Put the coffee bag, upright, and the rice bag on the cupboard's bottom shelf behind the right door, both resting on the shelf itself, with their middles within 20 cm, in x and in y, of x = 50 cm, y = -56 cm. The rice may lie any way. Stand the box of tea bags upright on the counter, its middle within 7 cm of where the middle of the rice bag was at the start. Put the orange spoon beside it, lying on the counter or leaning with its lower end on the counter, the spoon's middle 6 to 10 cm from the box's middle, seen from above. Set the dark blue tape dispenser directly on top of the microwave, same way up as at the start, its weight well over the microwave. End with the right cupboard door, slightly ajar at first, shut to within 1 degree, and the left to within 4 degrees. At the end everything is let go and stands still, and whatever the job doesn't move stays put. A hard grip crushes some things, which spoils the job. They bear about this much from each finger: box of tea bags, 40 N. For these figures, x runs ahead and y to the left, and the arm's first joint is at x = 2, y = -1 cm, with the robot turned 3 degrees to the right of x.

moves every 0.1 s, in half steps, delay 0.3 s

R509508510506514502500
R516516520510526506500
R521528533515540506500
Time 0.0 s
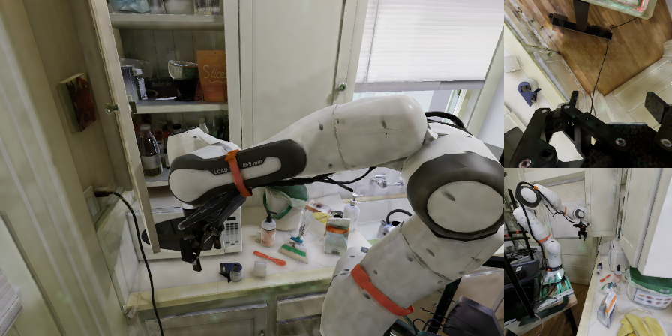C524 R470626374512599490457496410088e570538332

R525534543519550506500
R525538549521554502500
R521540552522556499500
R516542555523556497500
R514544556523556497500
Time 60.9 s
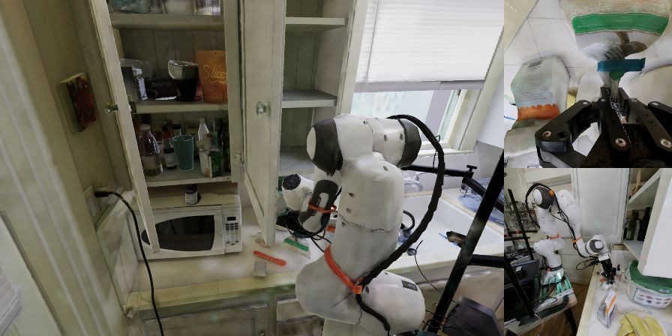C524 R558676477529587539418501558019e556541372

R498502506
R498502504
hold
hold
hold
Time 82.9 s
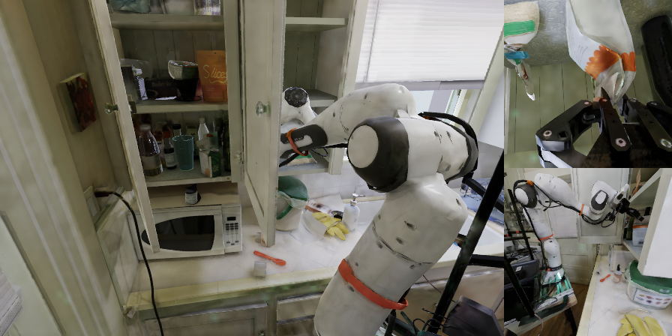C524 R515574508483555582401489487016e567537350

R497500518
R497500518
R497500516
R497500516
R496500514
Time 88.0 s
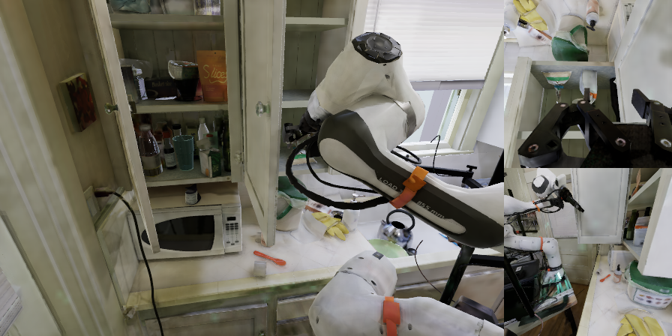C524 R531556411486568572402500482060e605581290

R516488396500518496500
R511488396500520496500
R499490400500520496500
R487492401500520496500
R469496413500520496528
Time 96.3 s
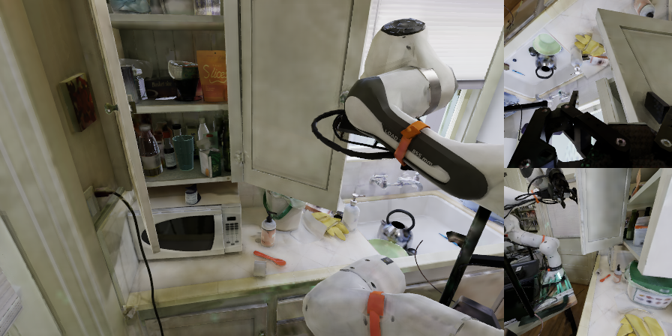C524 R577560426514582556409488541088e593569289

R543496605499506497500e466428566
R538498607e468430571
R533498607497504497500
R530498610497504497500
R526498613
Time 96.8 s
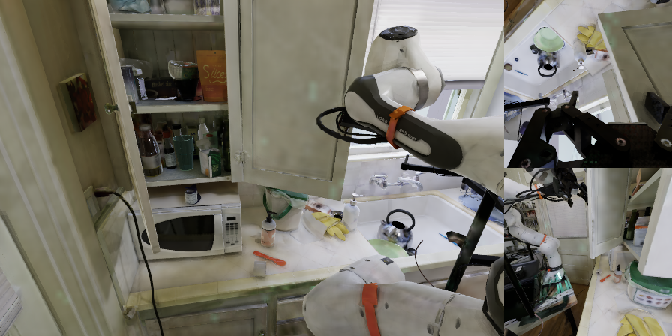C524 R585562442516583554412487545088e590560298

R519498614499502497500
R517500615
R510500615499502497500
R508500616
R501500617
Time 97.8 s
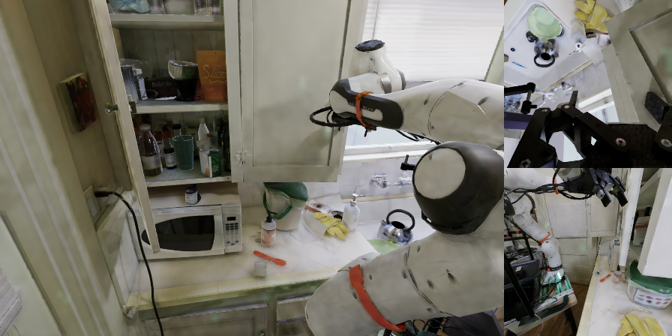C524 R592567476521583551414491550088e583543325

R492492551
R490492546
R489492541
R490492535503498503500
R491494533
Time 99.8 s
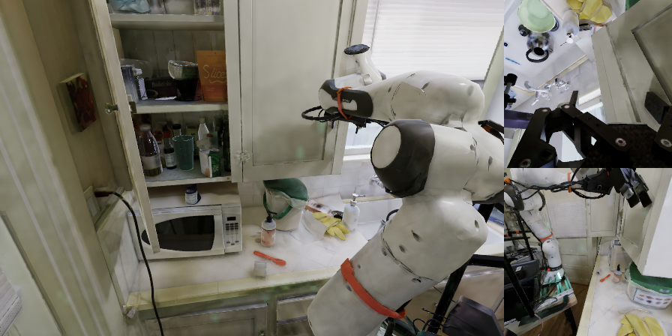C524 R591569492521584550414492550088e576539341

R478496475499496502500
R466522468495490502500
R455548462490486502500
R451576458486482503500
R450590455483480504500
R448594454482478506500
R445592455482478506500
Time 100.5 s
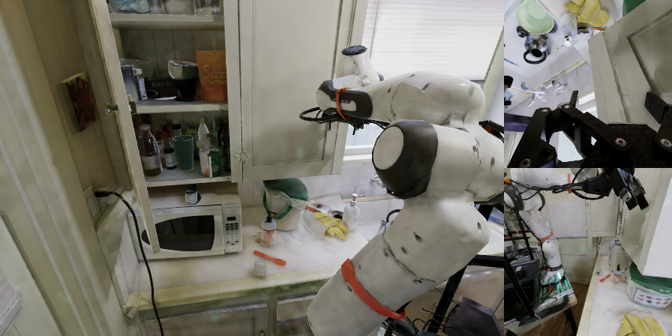C524 R588571491520585549412493547088e576539340

R446592458484478508500
R446592458484478508500
R447592460484476508500
R447590460485476509500
R446590462488476508500
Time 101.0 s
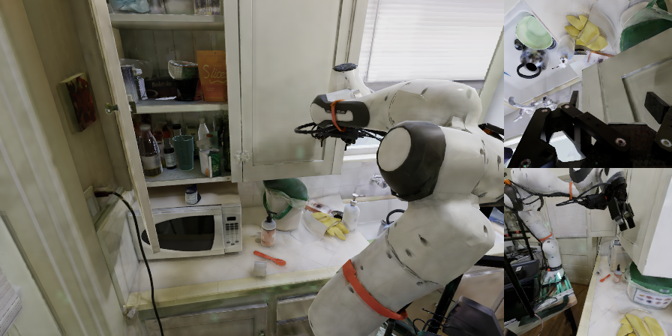C524 R580588486515590541408498538088e577539339

R446590464488476508500
R444590463488474508500
R444590463490474509500
R444590463490472509500
R444590463491472507500
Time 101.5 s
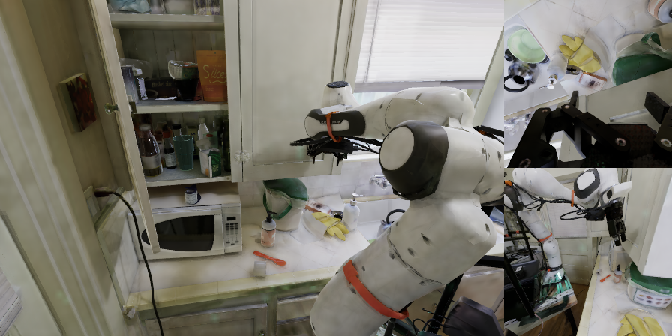C524 R572604482510594532404501526088e578540340

R444590463492472508500
R445590466492472508500
R445590466492470508500e507502503
R445592466494470508500
R447592467495470507460
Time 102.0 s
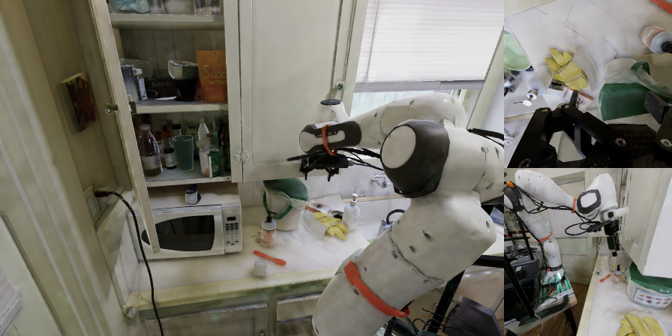C524 R564620477504596526401501511088e580540342

R447594467495468507460
R446594469495466507460
R446594469497466507461
R446594469500466506470
R445594466500464506480
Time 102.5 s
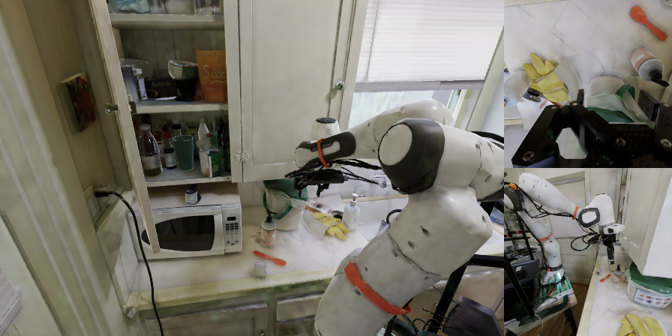C524 R556636473497597522400499492070e580540345

R446594464501462507490
R446594464501460509500
R446594464502460510500
R443594465505458509500
R444594463507456509500
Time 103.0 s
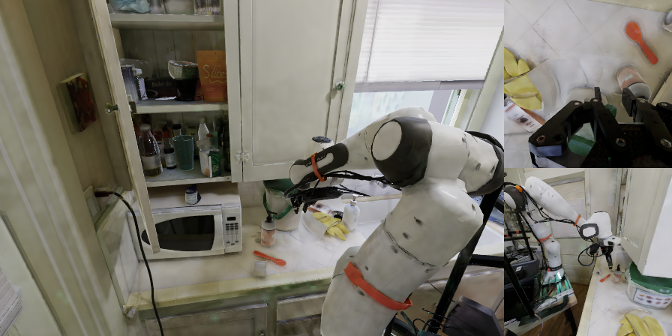C524 R548652469491597521404497471035e580540351

R442594463509454510500
R443594461511452511500e510516554
R441594460511452511500e521522559
R440594457512450512500
R442588458512452512500
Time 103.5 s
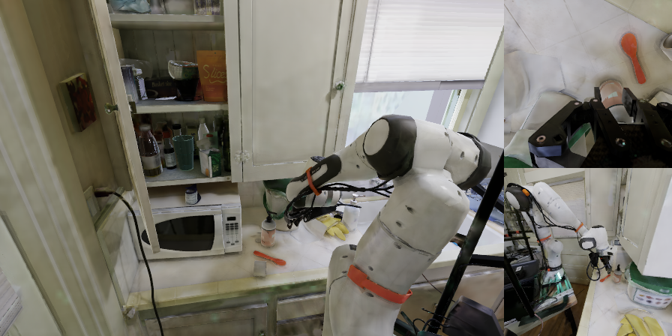C524 R541668465482596521416496446035e580542359

R447568460508462512500
R447560460505466513500
R448554463505468513500
R447550465505470515500
R447546465505474515500
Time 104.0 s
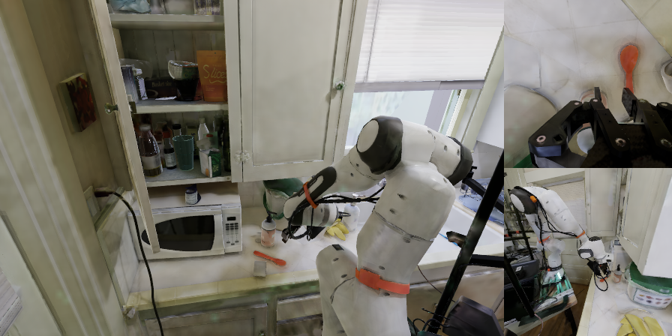C524 R535682462474594523433500426035e581545370

R451540466503478514500
R455534468501480513500
R457530469502482512500
R456528471502484512500
R458528471502484512500
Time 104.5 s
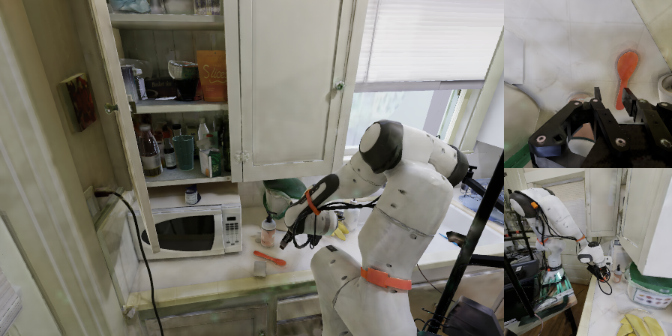C524 R532689460469593522444501417035e586549375

R456528471502484512500
R460524472500486511500
R463518476500490511500
R464514476498492510500
R467510480498494510500
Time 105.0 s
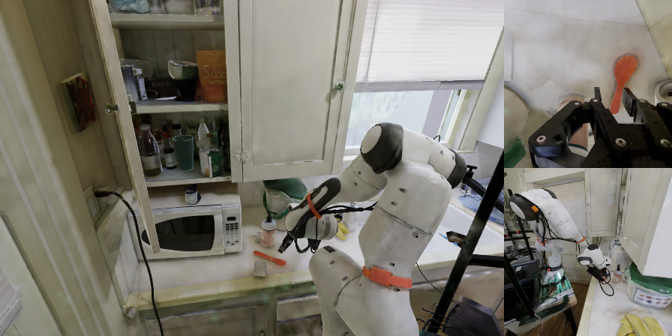C524 R531692459467592521450502413035e588552378

R467510480499494508500
R467510480499494508500
R471508481499496508500
R480506485499500508500
R489504489
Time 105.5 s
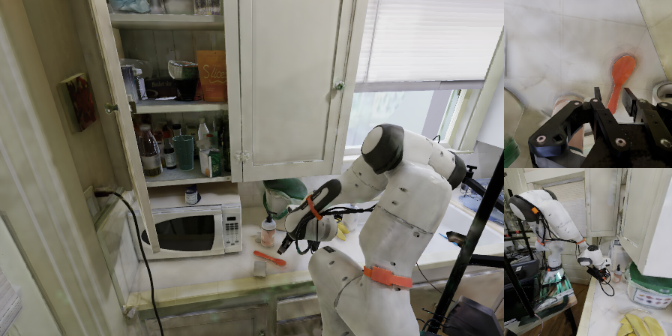C524 R529693458465591521453502412035e589553379

R499502493
R503500497
R504498500
R506496500
R506496500
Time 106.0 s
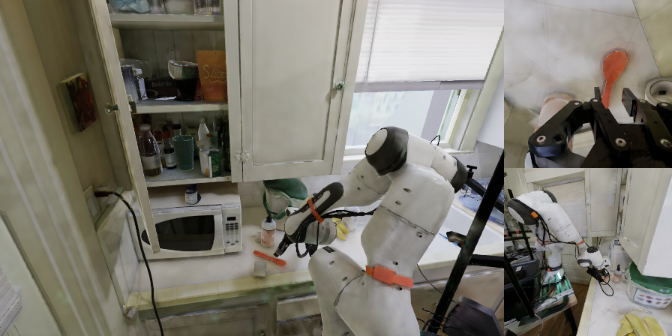C524 R525695456461590520454499411035e592556381

R507496499
R504498500
R503498499
hold
hold
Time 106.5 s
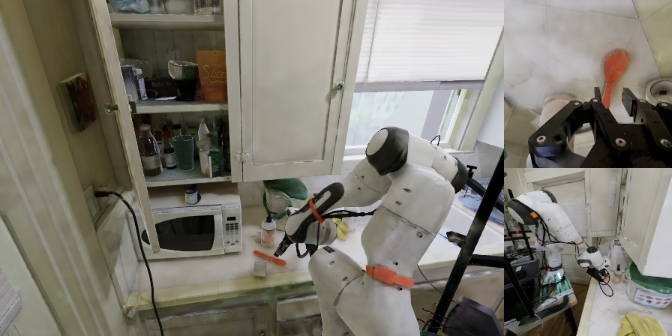C524 R526694456461590520453499412035e592556381

hold
hold
hold
hold
hold
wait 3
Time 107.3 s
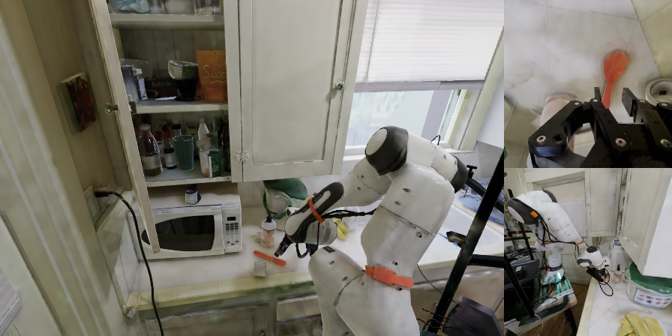C524 R526694456461590520453500412035e592555381

R491512501
R481524503500500504500
R472536505502500505500
R466544509503502508500
R461544510504502510500
R465542511502502510500
R473534513502502510500
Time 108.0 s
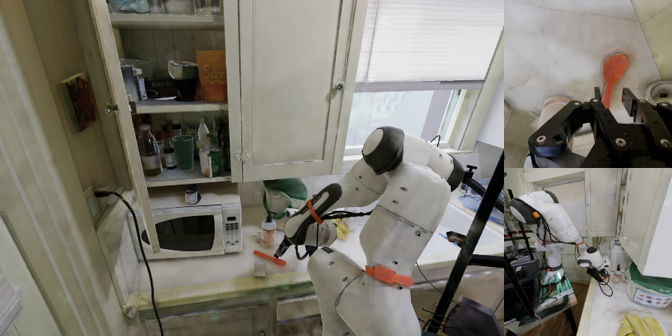C524 R525697456461590521453500412035e590556383

R478530517501502509500
R481528518501502507500
R481530520501500507500
R481528518
R481528518
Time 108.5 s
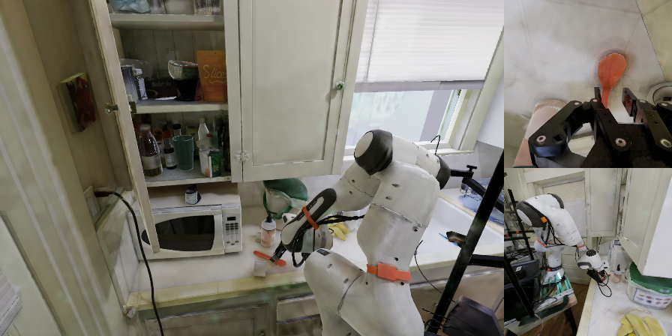C524 R521701455459589522452500412035e589559389

R482530516
R485526515
R487522514
R490520513501500503465
R492518514501500503465
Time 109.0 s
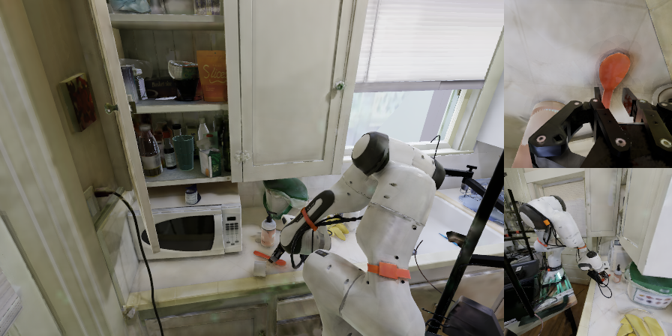C524 R520703456458588523452500412035e589561391

R492518514501500503469
R493516512501500503479
R492516510499500502482
R496516505498500504482
R497516501497500503482
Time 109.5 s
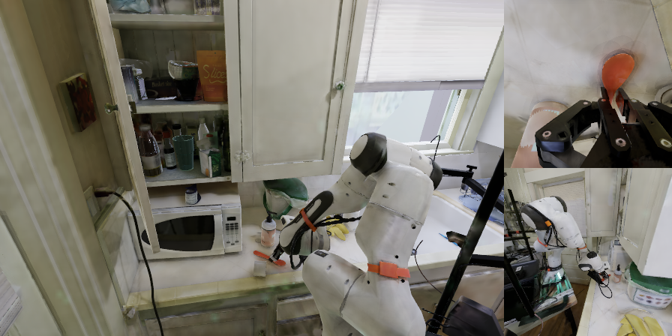C524 R519704457458588523452500412018e588562393

R500500500500500500490
R500500500
R501498498
hold
hold
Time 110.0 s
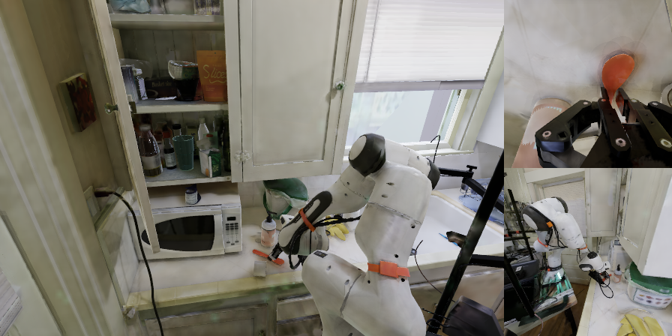C524 R518704459457587525452501412018e588563393

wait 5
R521490496503506497490
R542482492509510495490
R563476485506520496490
R572474474503524497490
R571472469499526497490
R552474474499520497490
R541476476499518497490
R531480478499516497490
R528482479498516499490
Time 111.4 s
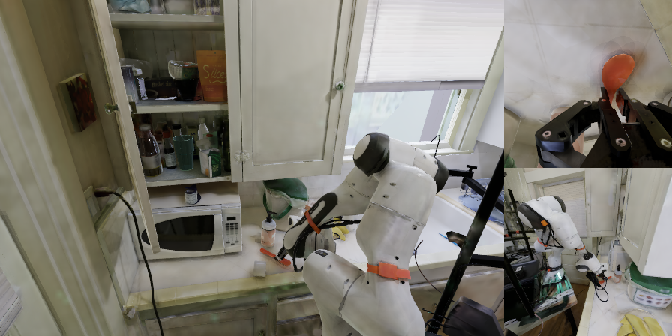C524 R527703457460587530443502418018e590561390

R528484479498514499490
R527484483498512499490
R521490485501510498490
R516496487501508498490
R511502489501506498490
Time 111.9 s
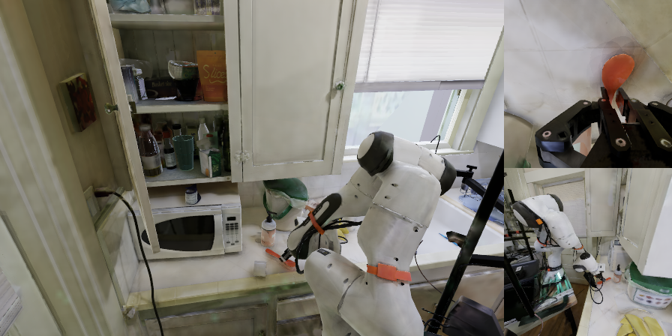C524 R532702455462587531437500422018e591560387

R508502490501506498490
R506498492
R502496494
R502494494
R502494494
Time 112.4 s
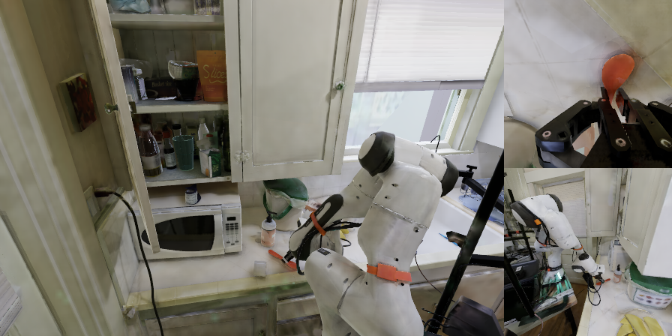C524 R534703454463587532435500424018e592560387

R502494494
R502494494
R502496494
R503496497
R504496500
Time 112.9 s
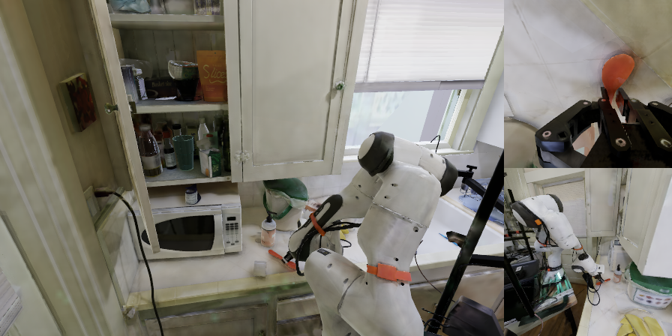C524 R534703454463587533434500425018e592560387

R504496500
R504498502
R501498498
R500500500
hold
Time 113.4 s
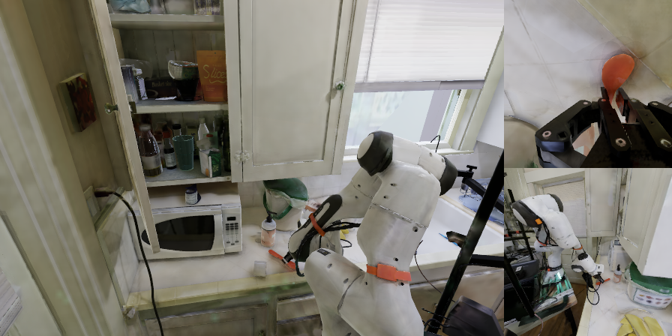C524 R534703454463587533434501425018e591559387

hold
hold
R498500499500500500517
R498500499500500500517
R498498499500498500517
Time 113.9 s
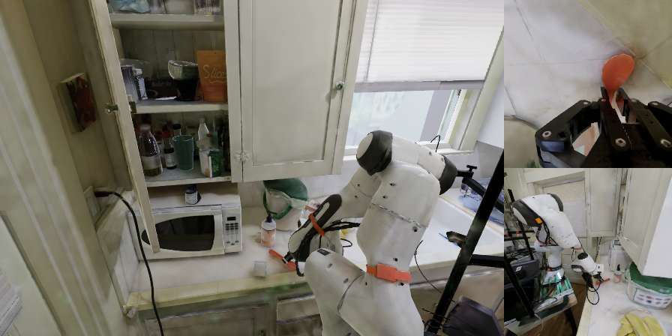C524 R534702454464587533434501425018e590559387

R498496499500500500509
R500476494
R500458489498500499500
R475434492491504501500
R457418495487508499500
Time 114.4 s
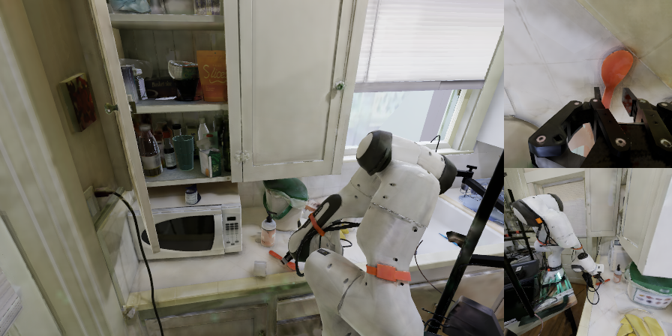C524 R534702454464587533434501425035e590558386

R430402501486512498500
R416394504484514497500
R411392506486516498500
R415390512488520497500
R419386522492522499500
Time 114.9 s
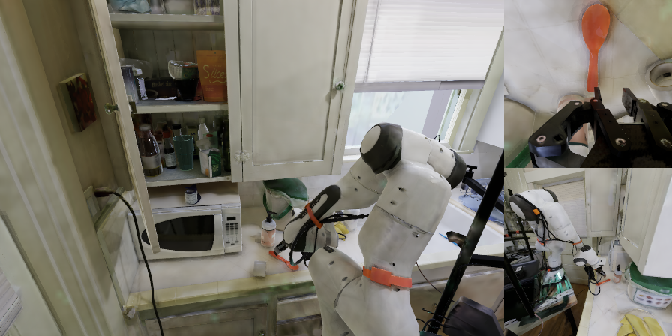C524 R524689454462587530430495428035e587551377

R419382529496524500500
R421376534500524500540
R422372537504526502540
R425368540506528500540
R426366543511530500540
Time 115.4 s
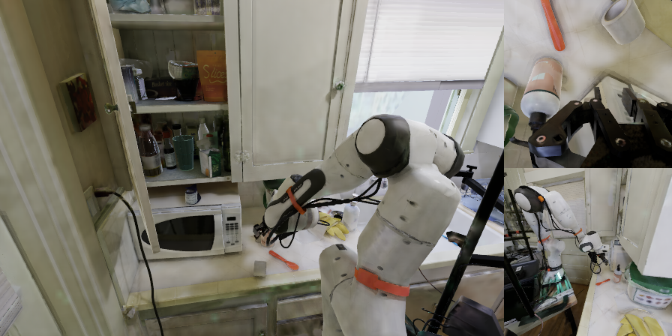C524 R504669455464589529423489438037e577542365

R429362546515530500531
R432358549520530500522
R434354553523532497513
R438350554528534496500
R439344557532536496500
